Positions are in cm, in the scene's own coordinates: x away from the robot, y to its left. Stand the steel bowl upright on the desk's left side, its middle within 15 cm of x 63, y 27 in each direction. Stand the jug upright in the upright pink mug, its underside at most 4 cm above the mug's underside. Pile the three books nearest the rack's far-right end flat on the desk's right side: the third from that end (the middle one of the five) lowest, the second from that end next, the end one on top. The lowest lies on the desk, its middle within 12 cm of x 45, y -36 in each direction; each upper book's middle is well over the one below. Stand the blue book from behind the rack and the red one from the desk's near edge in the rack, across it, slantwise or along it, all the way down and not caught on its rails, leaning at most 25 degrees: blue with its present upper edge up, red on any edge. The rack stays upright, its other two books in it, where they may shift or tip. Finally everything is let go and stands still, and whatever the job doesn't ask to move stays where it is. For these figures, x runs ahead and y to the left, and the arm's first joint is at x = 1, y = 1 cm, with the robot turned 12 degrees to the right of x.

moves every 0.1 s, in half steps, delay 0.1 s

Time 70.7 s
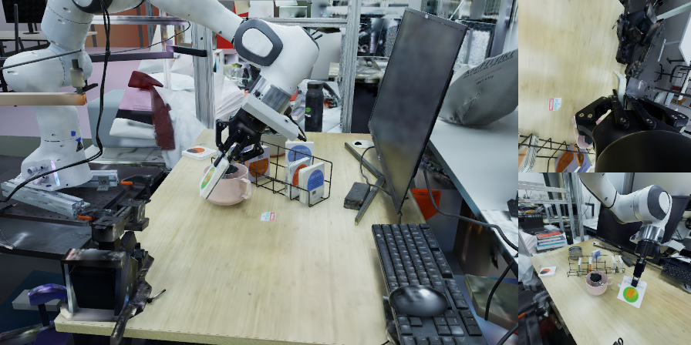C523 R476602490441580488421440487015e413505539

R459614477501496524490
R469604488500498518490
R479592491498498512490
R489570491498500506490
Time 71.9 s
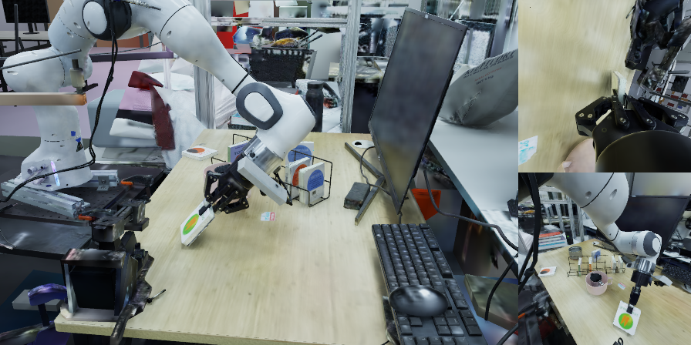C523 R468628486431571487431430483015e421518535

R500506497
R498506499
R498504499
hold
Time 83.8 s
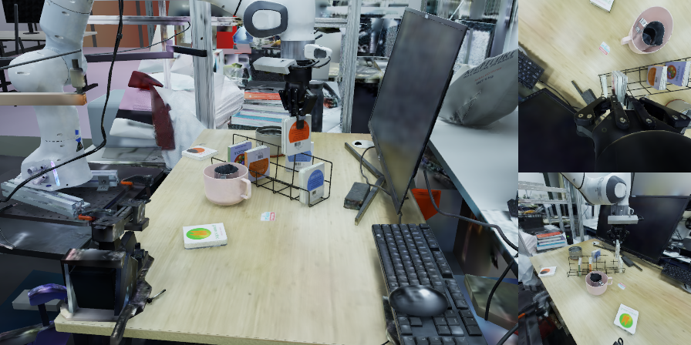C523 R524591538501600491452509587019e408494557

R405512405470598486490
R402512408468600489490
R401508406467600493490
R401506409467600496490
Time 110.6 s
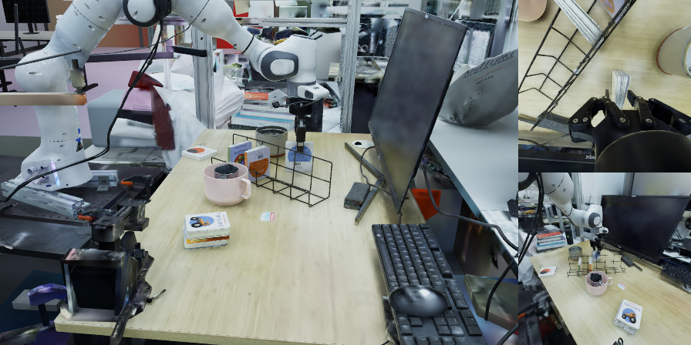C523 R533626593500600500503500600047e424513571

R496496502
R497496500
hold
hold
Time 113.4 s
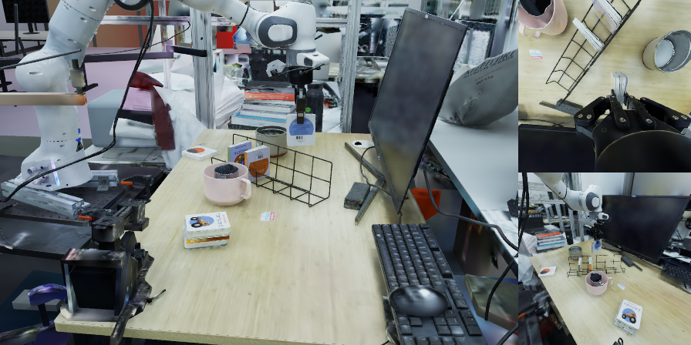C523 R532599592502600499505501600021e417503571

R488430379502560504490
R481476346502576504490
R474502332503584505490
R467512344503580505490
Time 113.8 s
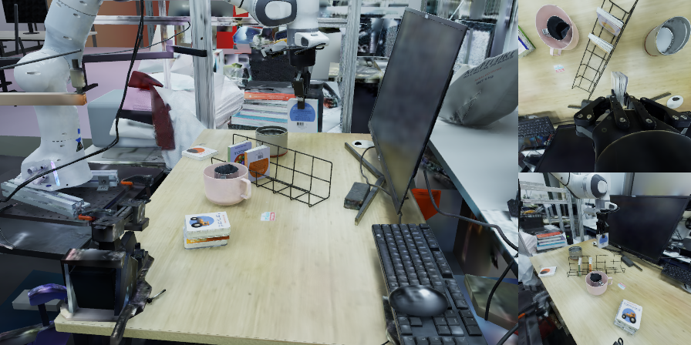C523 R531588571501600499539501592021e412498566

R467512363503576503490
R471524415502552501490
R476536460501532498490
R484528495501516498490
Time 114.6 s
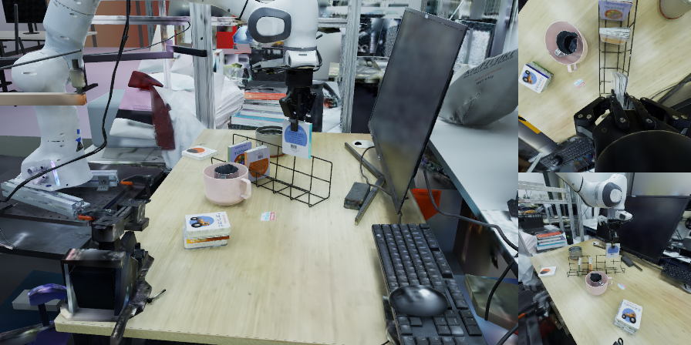C523 R527596551499600499567501574021e412497562

R495488509
R495490509
R497494507
R497498503
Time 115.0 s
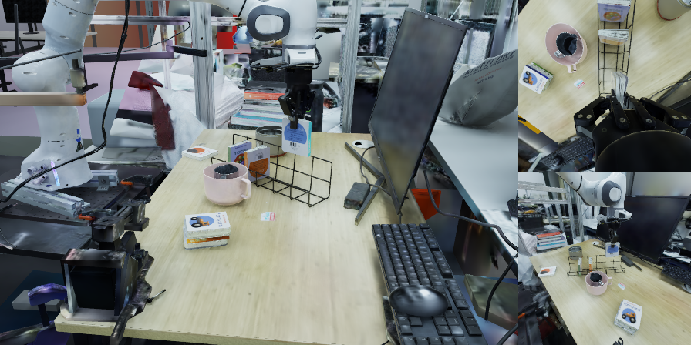C523 R527594552500600499568501574021e411496562

hold
hold
hold
hold
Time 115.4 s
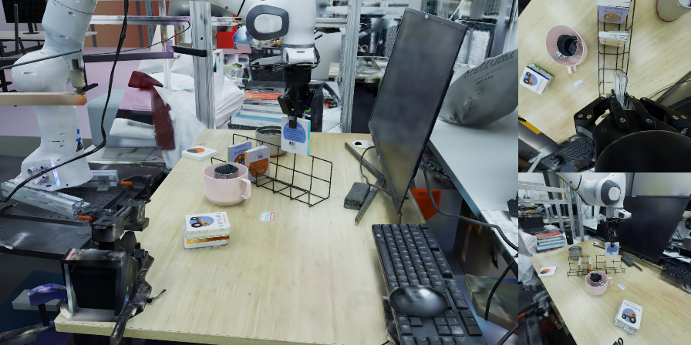C523 R526594552500600499568500574021e411496562

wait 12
R510526500
R518552500
R516578500
R513598500
R507604501
R502606501
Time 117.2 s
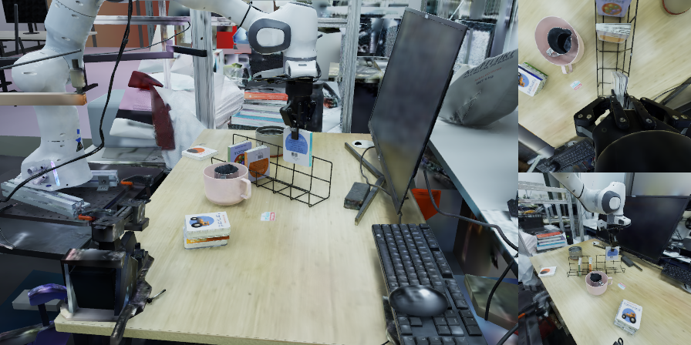C523 R528606552500600499568500574021e415500562

R497590503
R495574503
R495552503
R495538503
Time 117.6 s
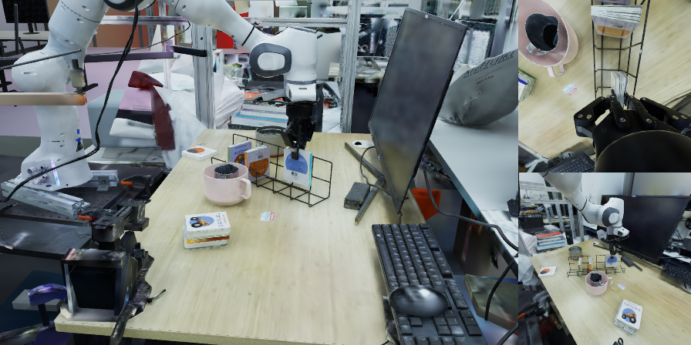C523 R528618552500600499568501574021e418504561

R492530504
R489528504
R489522504
R489514504
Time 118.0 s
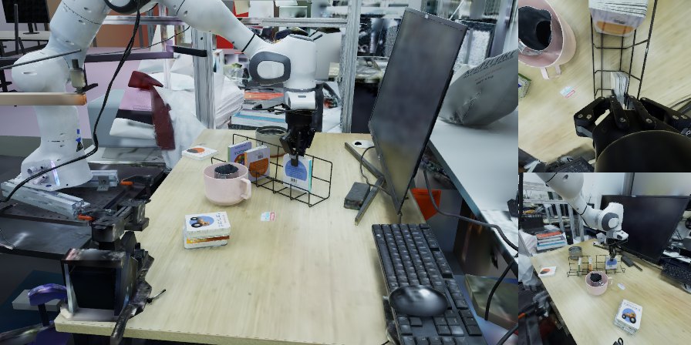C523 R528622552500600499568500574021e420506561

R492508504
R495504503
R495502503
R495502503
R495502503
R495502503
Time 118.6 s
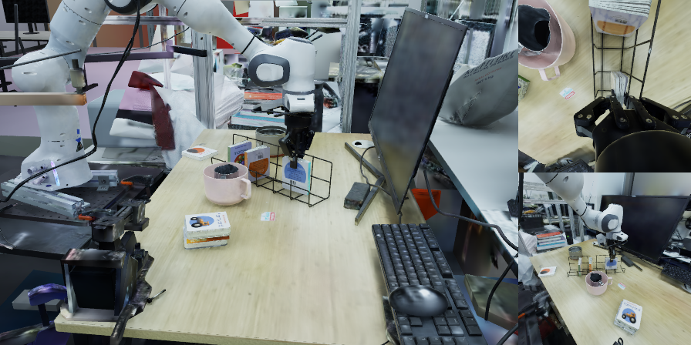C523 R527624552500600499568500574021e420506561

R495500503
R497498503
R497496503
R499496502
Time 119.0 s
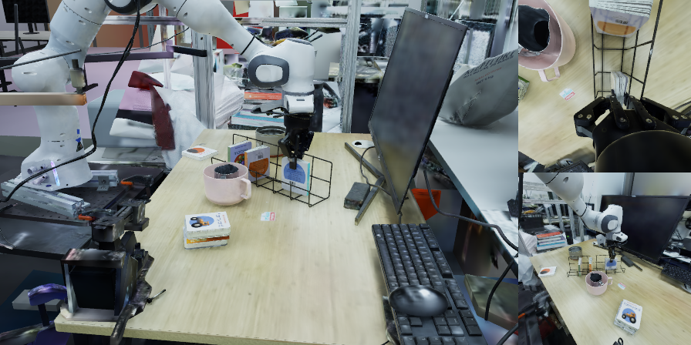C523 R527624552500600499568500574021e420506561

R499496502
R497496500
R497496500
R498496499
R498498499
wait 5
R498500499500500500521
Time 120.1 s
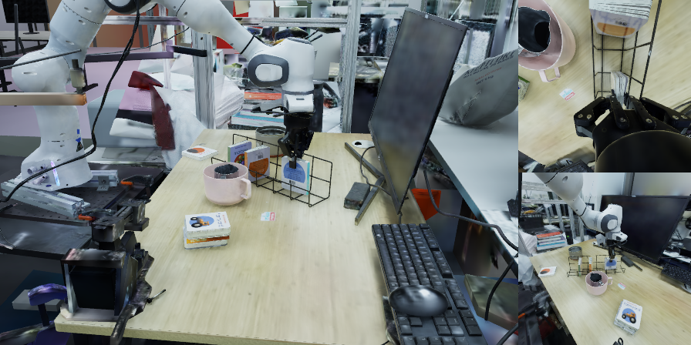C523 R527624553500600499568500574021e419506561

R498500499500500500521
R498500499500500500521
R498500499500500500514
R498500499500500500505
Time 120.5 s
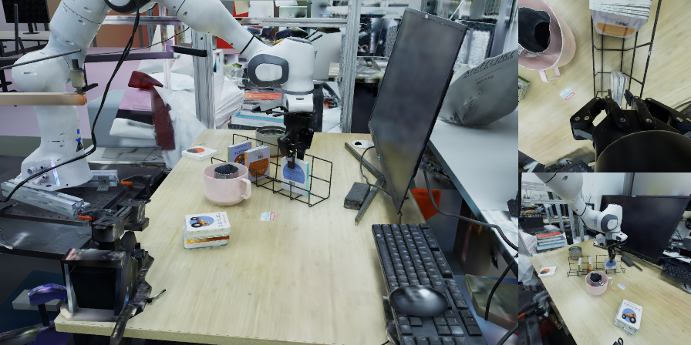C523 R527624553500600500568500574042e419505561

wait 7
R496476499
R490450500
R490416500
R489390501
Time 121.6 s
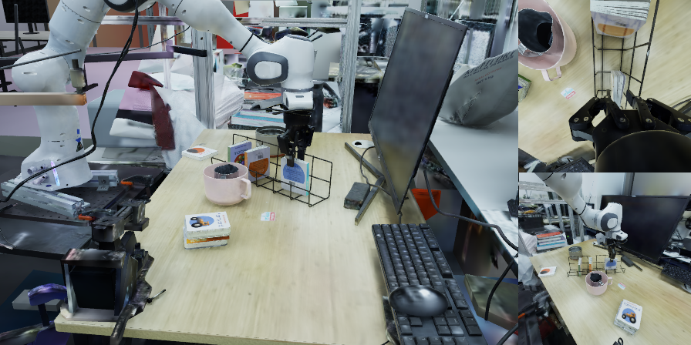C523 R527621552501600499568500574042e418504561

R463394532500490503500
R440408562500480503500
R409450599500468503500
R385486623497460503500
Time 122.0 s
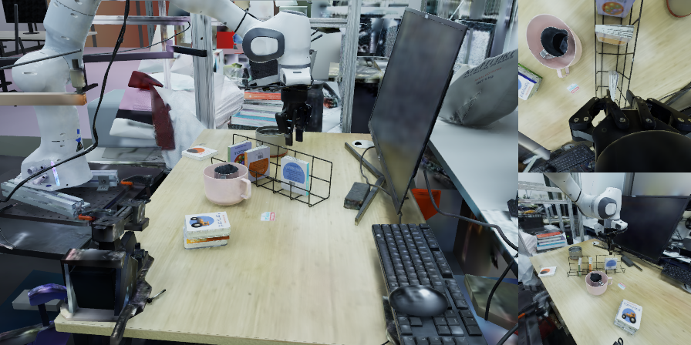C523 R523605559502600500563498577042e410495564

R370510631496456502500
R364520629496452499500
R362520622495450496500
R363516618495450493500
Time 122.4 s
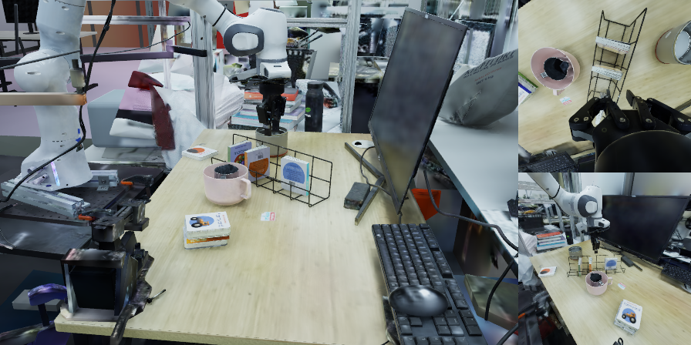C523 R508607578501600501548499588042e400488568

R365512615495450493500
R367510616495450493500
R370510616495450493500
R374510617495450491500
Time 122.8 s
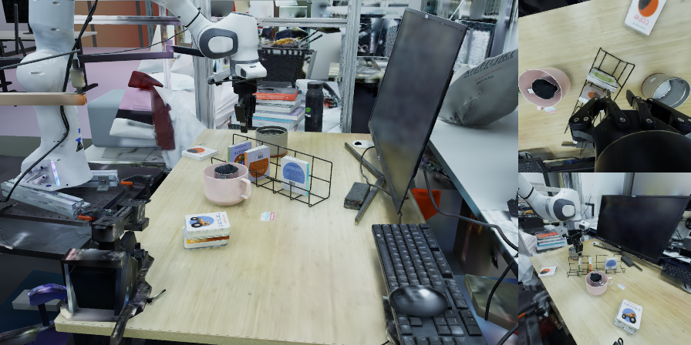C523 R488610598502600501527498596042e389482572

R377510616495450491500
R380508616496450492500
R393524616496454492500
R407538618496456492500
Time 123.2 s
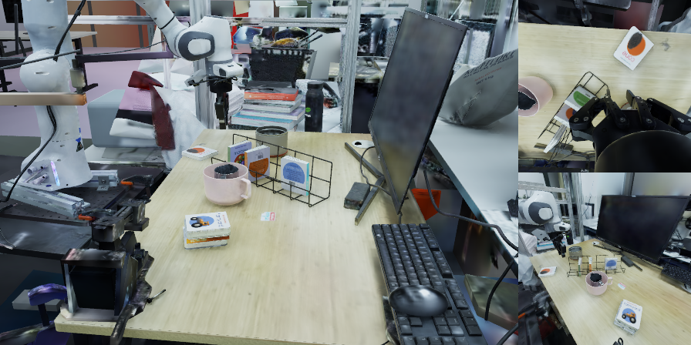C523 R468614617504600501504499600042e380479575

R453574599498468493500
R496604581498480496500
R523608555498492499500
R534604541
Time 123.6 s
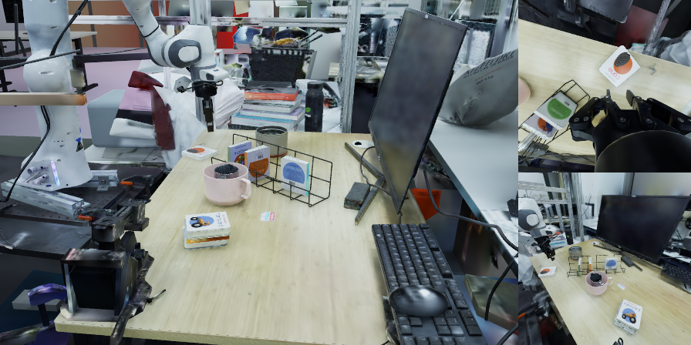C523 R457622630507600500487500599042e381480579

R536572529
R535540526
R529516524
R528504523
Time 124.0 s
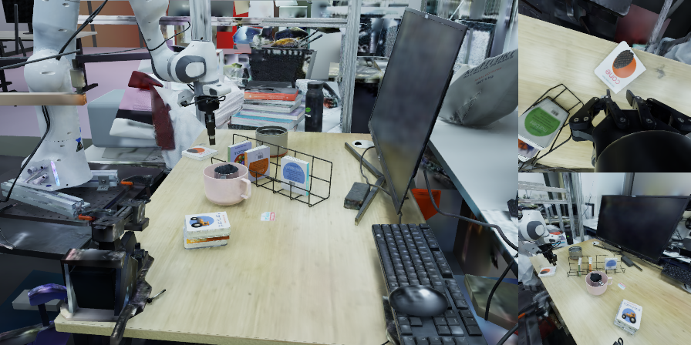C523 R458633632505600501487500599042e392485582

R525500520
R522500518
R517504514
R512506507
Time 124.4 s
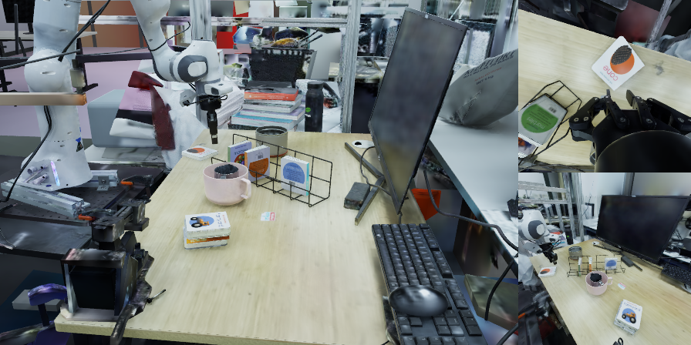C523 R460632634507600501487500599042e393485582

R506506502
R503504500
hold
R497498497
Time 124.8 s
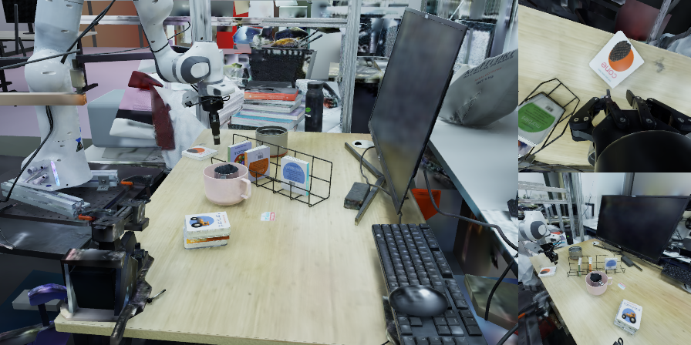C523 R462634635507600501487500599042e394487583

R495496496
R495496496
R497496497
R497496497
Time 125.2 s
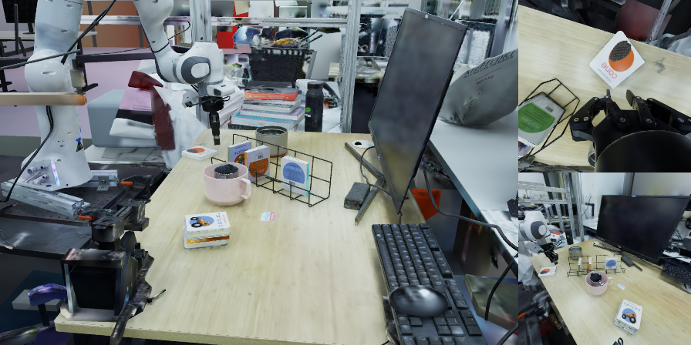C523 R462634635507600501487500599042e395487583

R498494499
R498494499
R498494499
R498496499
R498496499
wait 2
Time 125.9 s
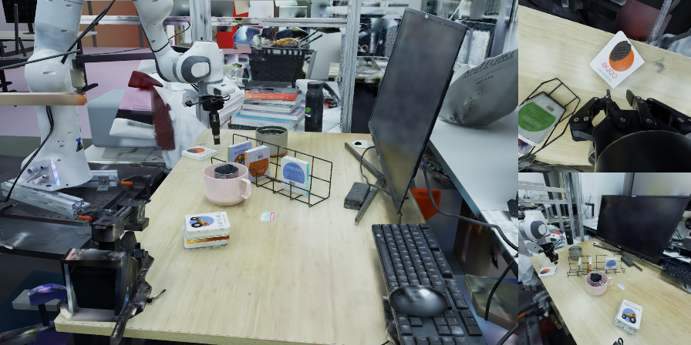C523 R462633635507600500487501599042e394486583

hold
R496500499
R496502499
R500510500500498500526
R503520500500498500526
R503530500501500498524
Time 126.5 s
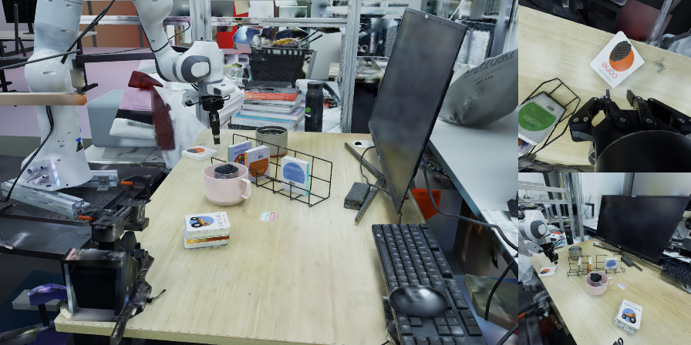C523 R462633635507600500486501599054e394487583

R503538497501500498515
R504544498503500500506
R506544502
R507544503
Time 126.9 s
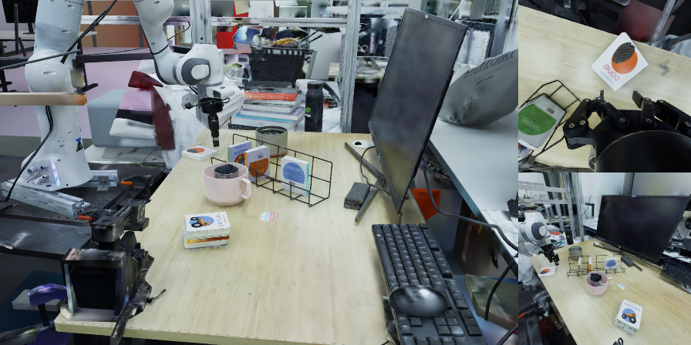C523 R461636633506600499486502599069e395487583

R508544506
R509544508
R509544508
R493534505
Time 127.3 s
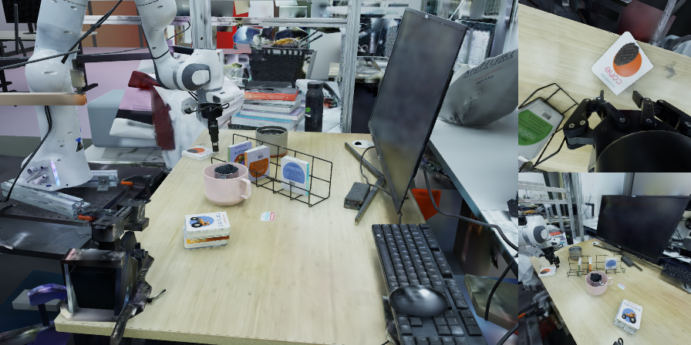C523 R460640633506600499486502599069e398489584

R477524499
R467516496
R461510494
R460504488
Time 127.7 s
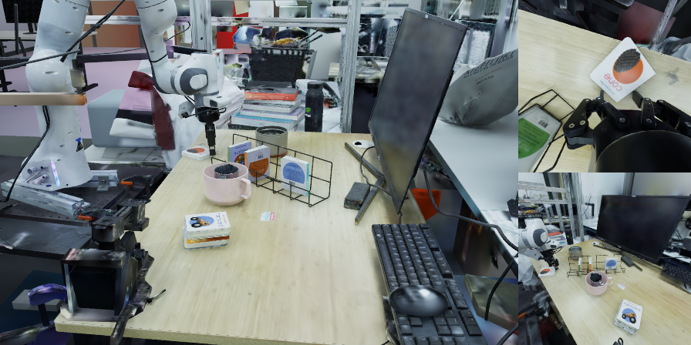C523 R456644632505600499486501599069e398490585

R460500486
R460498483
R460498483
R463498485
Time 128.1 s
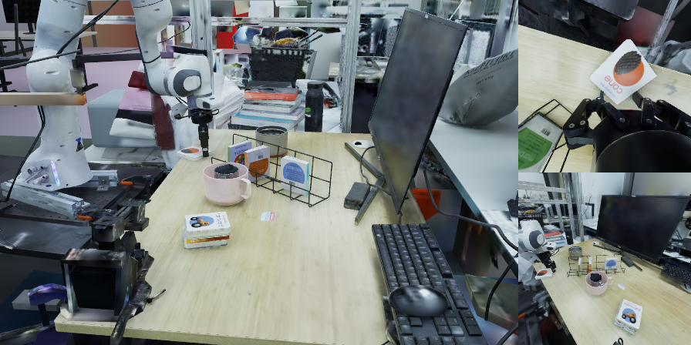C523 R451644631505600499486501599069e397489585

R469500488
R481498492
R491498495
R500472497
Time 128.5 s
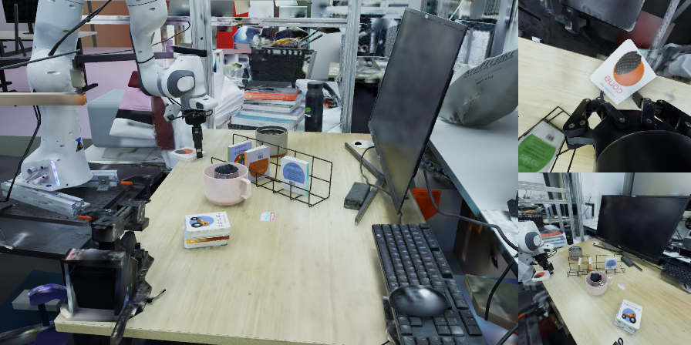C523 R446644629505600499486502599069e394487584

R507448498
R491430485485484493500
R474422471466464491500
R451432462447446485500
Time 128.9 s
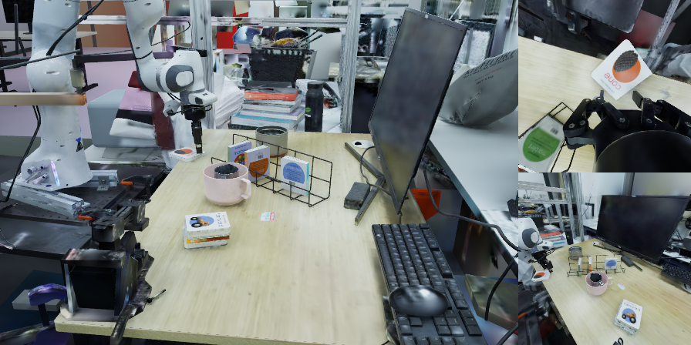C523 R446638628507600494480507598069e388484583

R437446464438438481500
R426462476433438474500
R422476491433440469500
R425484516433442461500
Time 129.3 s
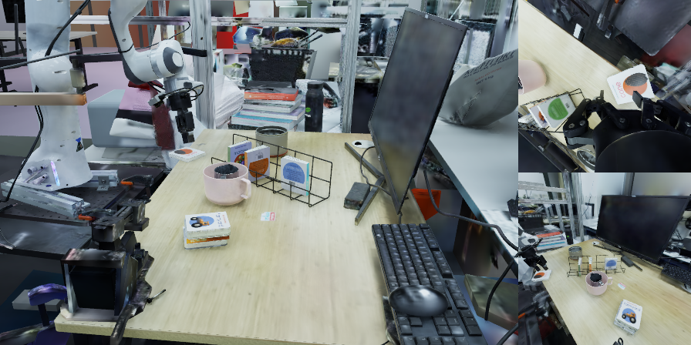C523 R437631623522592468457538582069e379480584

R427490536436444455500
R441494560441448452500
R456500580445452453500
R473530574458468463500
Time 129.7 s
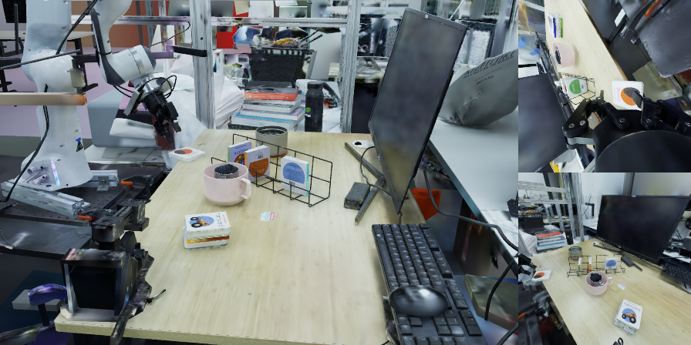C523 R426624627559564451454577544069e375483595

R482562560469482475500
R492570535482494488500
R498564519488500498500
R501548511495502503500
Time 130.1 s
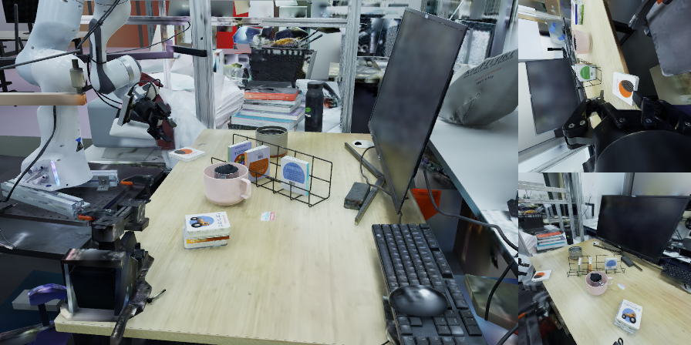C523 R424627633571549450462587531069e377489606

R501532511498502506500
R500524510498502506500
R497522507498502506500
R496522505498502506500
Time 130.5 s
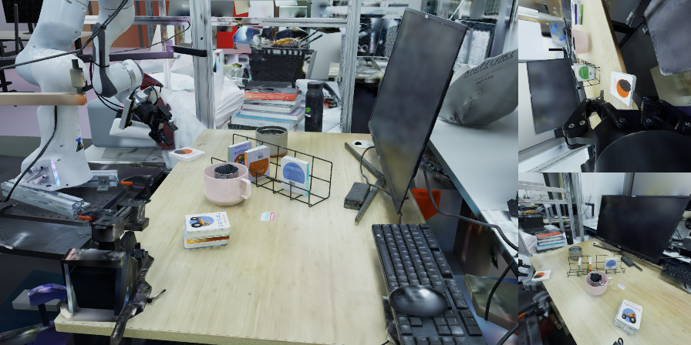C523 R424629634571548449462587531069e380492610

R496520502498500506500
R496514499
R497508500
hold
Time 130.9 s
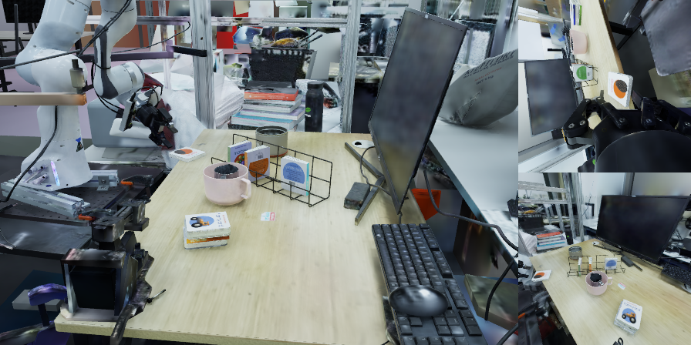C523 R424632634570549448461587530069e381494611

hold
hold
hold
hold
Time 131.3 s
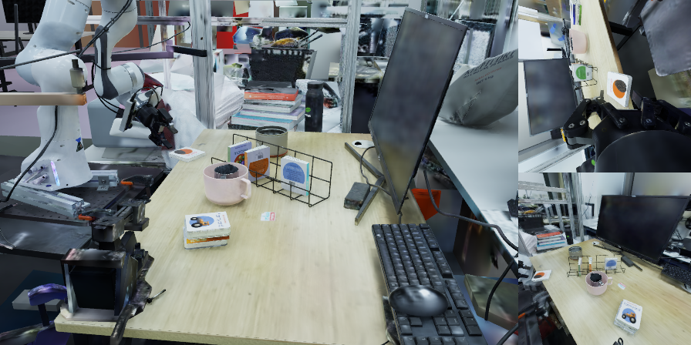C523 R424632634570549448461587529069e381494612

R498496499
R500496497
R500494497
R503516503500500500488
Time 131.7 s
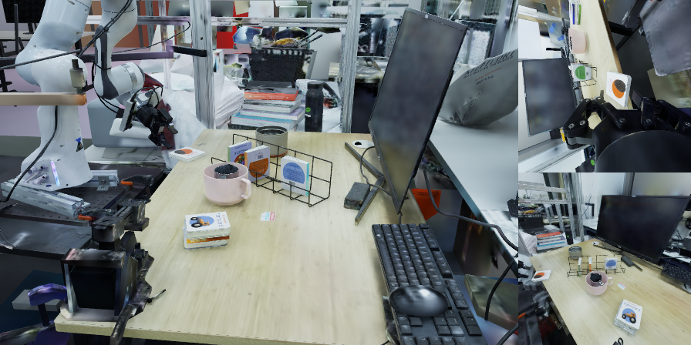C523 R424633634569550448460587530069e381494612

R505538507500500500488
R507556503500500500490
R509572502
R513572493
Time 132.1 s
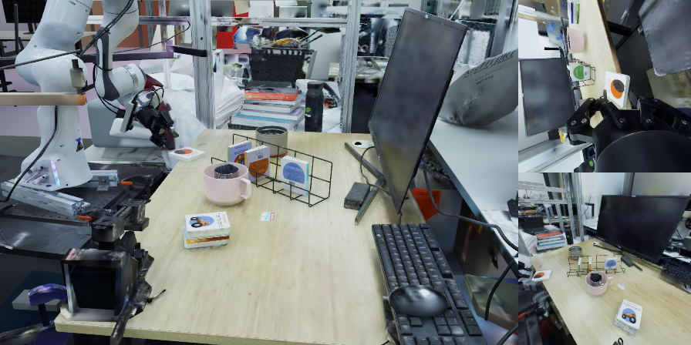C523 R425635634569551448459586529057e382495613

R519566487
R524548481
R529532477504502495500
R530520478504502495500
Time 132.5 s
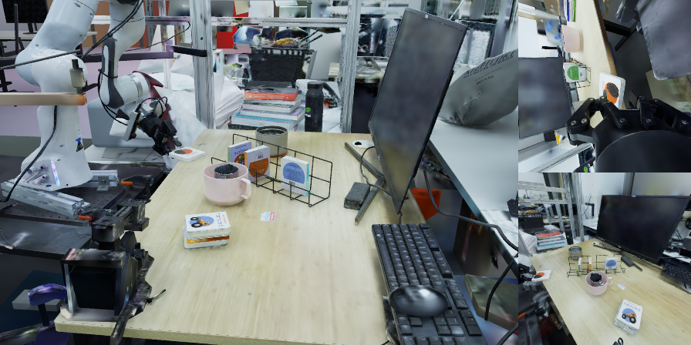C523 R427642631569550447458586528057e386500616

R533514478504502495500
R521512484504502495500
R510512488
R501512493
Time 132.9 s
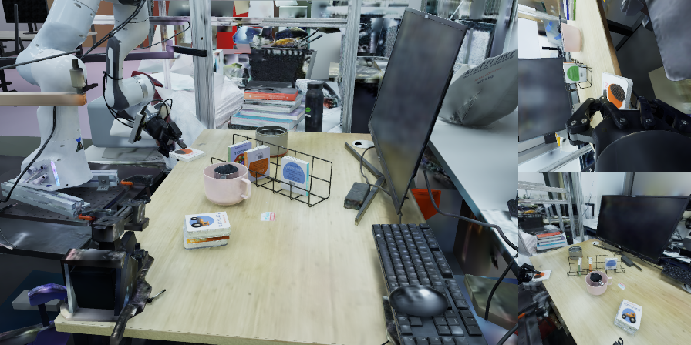C523 R432643629568550447459587529057e388500615

R497512495
R495512496
R495512496
R497510497
